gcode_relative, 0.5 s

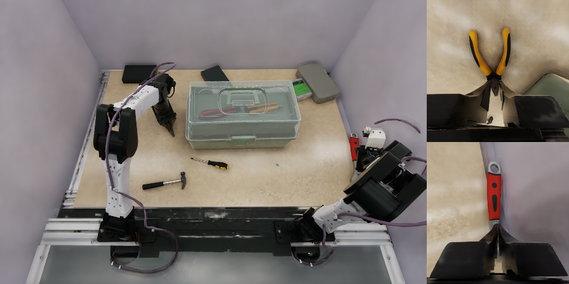R 252 -572 33, 63 -29 -72, -18 -96 23, 0. L 437 207 18, 21 8 -97, 42 -91 1, 23. Camera -109 12 864, 48 0 -88, 0 -100 0

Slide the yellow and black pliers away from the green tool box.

T1 G91 G1 X8.3 Y-10.3 Z15.4 A-3.0 B-1.8 C-0.7 S45.8
T2 G91 G1 X-4.4 Y2.6 Z8.7 A0.2 B1.0 C-1.8 S0.0
